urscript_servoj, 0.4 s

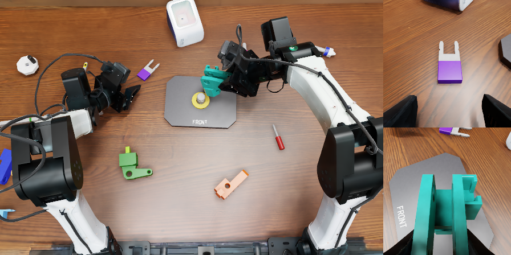R joints 11 117 92 -45 -38 -49, 430 -55 122, 16 65 -74, 93 -36 -12, 37. L joints 10 118 56 21 41 30, 472 214 40, 66 -55 -51, -64 -77 0, 57. Camera 49 44 896, 31 -1 -95, -2 -100 0
servoj([0.1925, 2.0384, 1.5984, -0.7931, -0.6583, -0.8520]) # right
rq_move(160) # right
servoj([0.1773, 2.0636, 0.9697, 0.3583, 0.7081, 0.5186]) # left
rq_move(106) # left

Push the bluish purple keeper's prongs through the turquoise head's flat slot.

servoj([0.1533, 2.0868, 1.5150, -0.6833, -0.9845, -1.1710]) # right
rq_move(255) # right
rq_move(109) # left
